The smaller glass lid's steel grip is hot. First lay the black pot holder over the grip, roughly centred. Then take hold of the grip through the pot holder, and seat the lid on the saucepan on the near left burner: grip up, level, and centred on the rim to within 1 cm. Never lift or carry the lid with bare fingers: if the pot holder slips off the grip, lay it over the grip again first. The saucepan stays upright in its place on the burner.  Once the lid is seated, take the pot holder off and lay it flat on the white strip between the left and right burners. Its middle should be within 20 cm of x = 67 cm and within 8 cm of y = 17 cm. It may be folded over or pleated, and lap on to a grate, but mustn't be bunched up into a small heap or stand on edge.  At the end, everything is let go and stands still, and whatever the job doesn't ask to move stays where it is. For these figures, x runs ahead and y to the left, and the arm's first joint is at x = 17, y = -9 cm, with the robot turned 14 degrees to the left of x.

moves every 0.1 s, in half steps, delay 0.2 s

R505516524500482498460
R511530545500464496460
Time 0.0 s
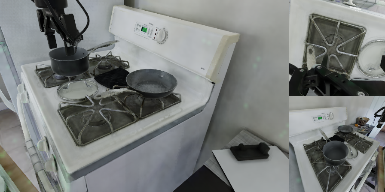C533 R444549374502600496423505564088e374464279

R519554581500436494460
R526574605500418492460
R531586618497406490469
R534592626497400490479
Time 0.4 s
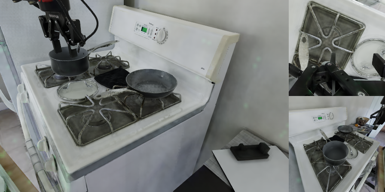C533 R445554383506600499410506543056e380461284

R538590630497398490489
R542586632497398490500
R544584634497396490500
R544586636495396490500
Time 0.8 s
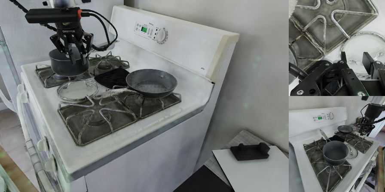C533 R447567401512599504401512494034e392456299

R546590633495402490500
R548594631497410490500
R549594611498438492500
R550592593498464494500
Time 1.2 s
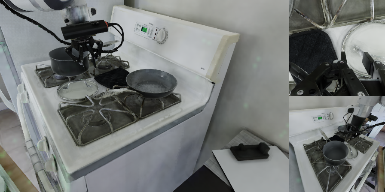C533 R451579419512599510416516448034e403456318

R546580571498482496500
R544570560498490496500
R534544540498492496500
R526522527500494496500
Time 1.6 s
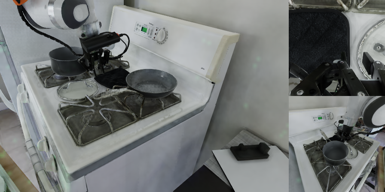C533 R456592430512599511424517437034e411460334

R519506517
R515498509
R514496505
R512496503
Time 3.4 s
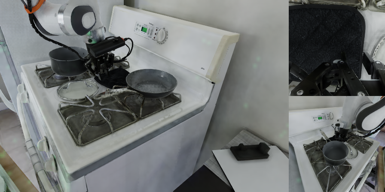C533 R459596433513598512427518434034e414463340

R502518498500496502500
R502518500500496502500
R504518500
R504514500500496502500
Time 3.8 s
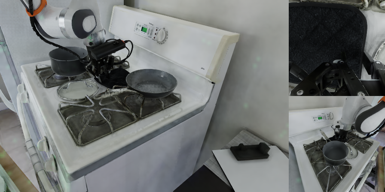C533 R459599433513598512429518432034e414464342

R504516498
R504516498
R504516500
R504518498
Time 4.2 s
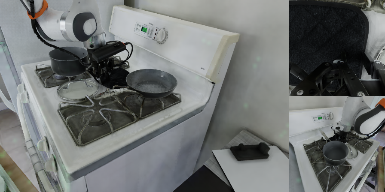C533 R459601433513598512431518430034e415464343

R502522498
R500500500500500500500
hold
hold
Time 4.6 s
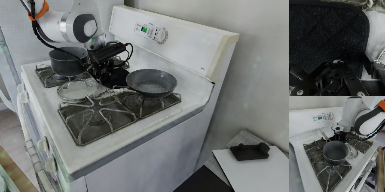C533 R460602434513598512431518430034e415465343

hold
R506502504
R513500511
R519500519
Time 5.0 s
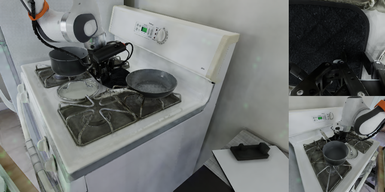C533 R460601434513598513431518430034e416465344

R525502521
R517494513
R508482504
R489484485
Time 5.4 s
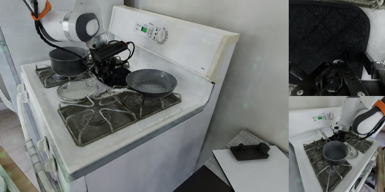C533 R462601437514598513431519430034e416465344

R476486473
R468488464
R468488464
R472494470
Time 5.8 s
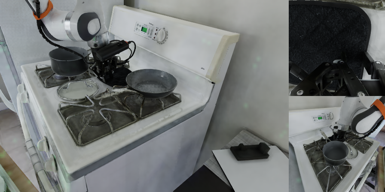C533 R462601437514598513431519430034e416466345

R479500477
R483504483
R485506487
R487510491
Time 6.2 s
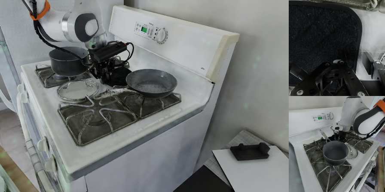C533 R460602434513598511431517429034e416465344

R490510493
R490512495
R492514494
R492514494502504500466
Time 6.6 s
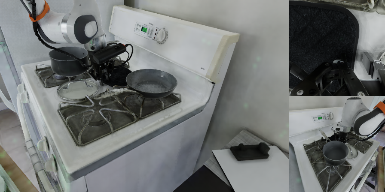C533 R460603433513598512432518429034e416465344

R492514494502504502466
R490514493500504502468
R489514489500504502479
R489518489498504502488
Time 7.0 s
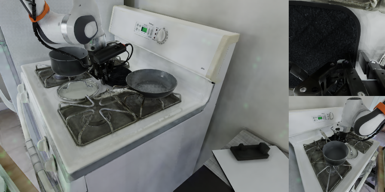C533 R460602434514598513432519429012e416465344

R489516489498504502490
R489516489498504502490
R489514489498504502490
R489514489
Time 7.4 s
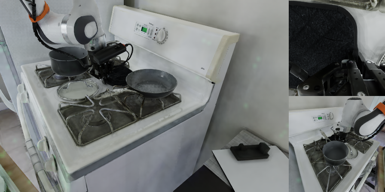C533 R460603434514598513432519429010e416465344

R489512489
R489512489
R489512489
R489512489
R491512488
R491512490
R491512490
R491512490
R491512490
R491512490
R491512490
R489496481498506502491
R488482469498508502491
R485452449498514502491
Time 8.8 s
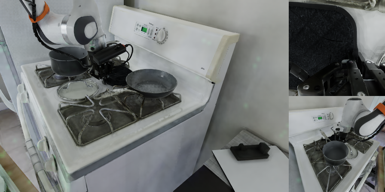C533 R460603434514598513431519430010e416465343

R484422429498520502491
R483396415496524502491
R485374411498526502491
R474374407500530502491
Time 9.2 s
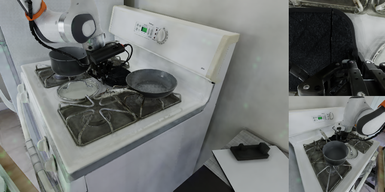C533 R459599429513599511426517435009e413462338

R462382400500532502491
R438416408500534502491
R419446417502536502491
R422468435502530500491
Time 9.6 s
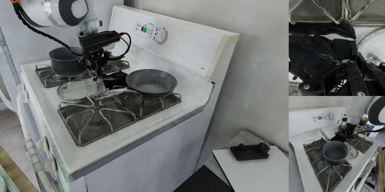C533 R456585418514599508418516445009e406457324

R416486443500528500491
R417494447500528498491
R427494456500524498491
R423498459500518498491
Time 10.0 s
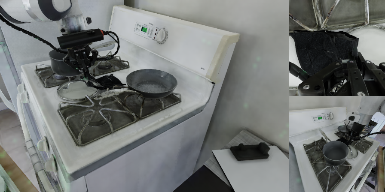C533 R444584411514599506411515457009e401455314

R421500459502512498491
R440496466502508498491
R442500469504506498491
R449500477504504498491
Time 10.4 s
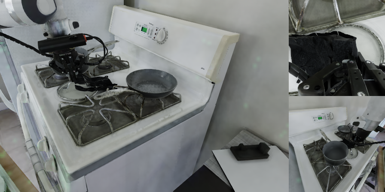C533 R433588406514599503408514463009e397455311

R449504481506504498491
R461498486506504498491
R467498490506504498491
R473496492506504498491
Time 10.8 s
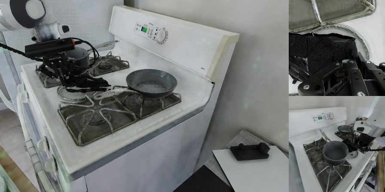C533 R426591403514599503408515463009e396455309

R476494493506502498491
R478494493
R480492495
R480492495
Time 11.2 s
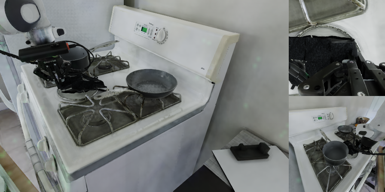C533 R422593402515599504408515463009e395455309

R480492495
R482492495
R488490497
R492488498
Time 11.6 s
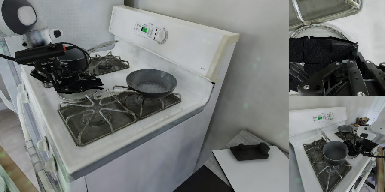C533 R420594401515599504408515463009e395455309

R496484500
R496484502
R498484502
R498484502
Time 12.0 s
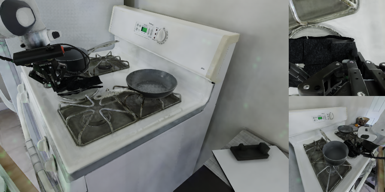C533 R419595401514599504408515463009e395455309

R498484502
R498486500
R500490498
R500496498
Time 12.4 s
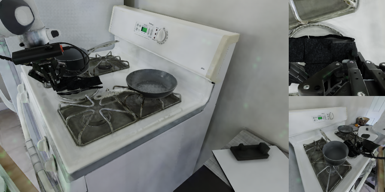C533 R419593401515599505408516464009e394455308

hold
hold
hold
hold
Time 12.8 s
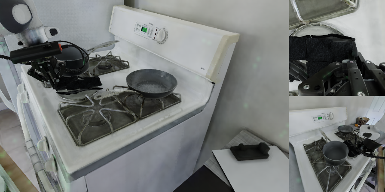C533 R419592401516599506408517464009e393455306

hold
R496502506498504500491
R493502514498506500491
R491502521498508500491
R493502524498508500491
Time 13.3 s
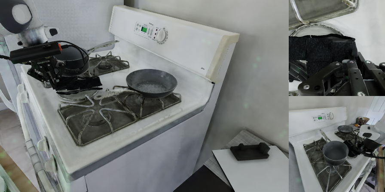C533 R419592401516599506408517466009e393455306

R498504526496506500491
R500504526496506500491
R500506528496506500491
R502506526496506500491
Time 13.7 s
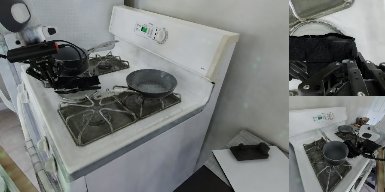C533 R417592403516598506407517469009e393455308

R503504522496504500491
R507504518
R509504513
R511504509
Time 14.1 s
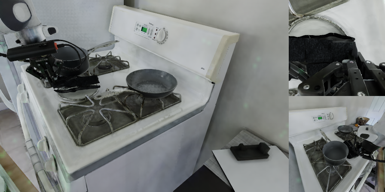C533 R416592405516599506406517471009e394455310

R511504509
R511504509
R509504510
R506504506
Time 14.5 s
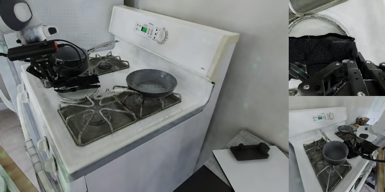C533 R416592406516599505406517471009e394455311

R504502504
hold
hold
hold
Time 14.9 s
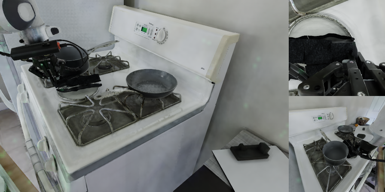C533 R417593407516599504406516471009e395455313

hold
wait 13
R498500496
R498502496
hold
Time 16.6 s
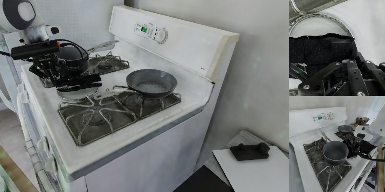C533 R417592407516599504406517471009e395455312

hold
hold
hold
hold
hold
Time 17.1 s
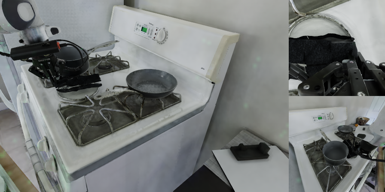C533 R417593406516599504406517471009e395455312

R500496500488502495491
R500494498473504492491
R502488498463506486491
R504486504457508487491
R506494506457508489491
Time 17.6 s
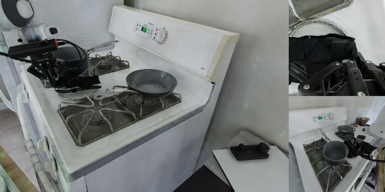C533 R417591403520598495406518470009e395455314

R508502506457510491491
R506508508464508494491
R506512506464508494491
R504512504464508494491
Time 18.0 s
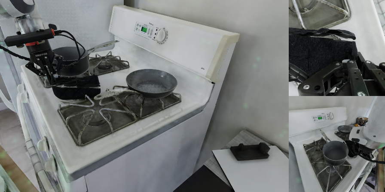C533 R418588401527593474407519470009e396456320

R502514506472506496491
R501516514484504499491
R499516516490502501491
R499514514494502502491
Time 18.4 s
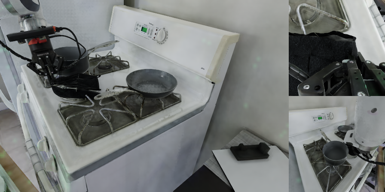C533 R419588399530587461406518470009e399457327

R499512514
R497512512
R499512512
R498510508
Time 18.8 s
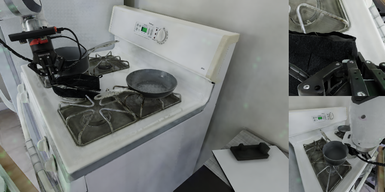C533 R419588400529587460406518470009e400458330

R500506506
hold
hold
hold
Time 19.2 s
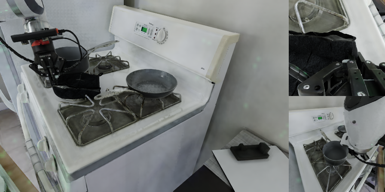C533 R418590401528587459406517471009e401459333

hold
hold
hold
hold
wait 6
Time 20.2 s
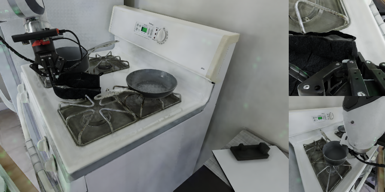C533 R418590401528587459406517471009e401459333

hold
R500500496
R500500496
R500502496
